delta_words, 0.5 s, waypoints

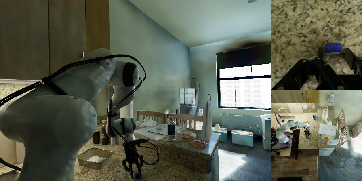R -8 477 762, 24 82 -52, -91 0 -43, 46. Camera 490, 0 -1 100, 100 2 0

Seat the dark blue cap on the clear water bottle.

R right 1 up 14 tipaway 0 close 46
